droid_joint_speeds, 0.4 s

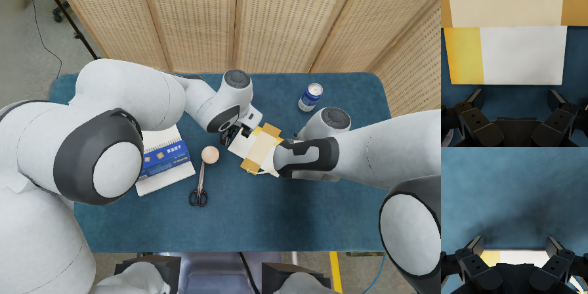R joints 0 16 2 -148 3 165 72, 438 -237 16, 1 2 -100, -88 47 1, 85. L joints 3 37 -29 -116 29 145 28, 530 -11 14, -2 -1 -100, -88 47 1, 85. Camera 147 17 839, 37 2 -93, 6 -100 1

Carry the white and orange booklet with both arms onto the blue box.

[0.01, 0.06, 0.00, 0.01, 0.00, 0.05, 0.01, 0.00, -0.03, 0.04, 0.03, 0.01, 0.02, 0.03, -0.01, 0.01]
